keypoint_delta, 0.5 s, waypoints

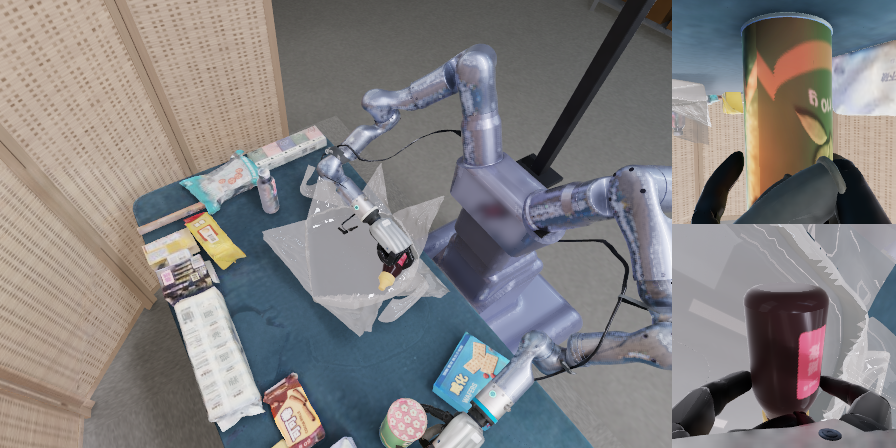R 157 965 545, 9 98 -17, 87 -16 -47, 52, tips -17 94 121, -36 138 139, -36 84 91, -54 79 83, -68 78 71. L 144 904 123, -87 27 41, -43 -2 -90, 68, tips 19 87 129, 32 145 143, 30 73 86, 44 80 72, 60 82 59. Camera 1007, 0 82 58, 100 0 0

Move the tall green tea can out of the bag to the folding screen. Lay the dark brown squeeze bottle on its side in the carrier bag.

R499500502489501506508499497t500500500i500500500 L502500499489499476511500522t502493505i498509499
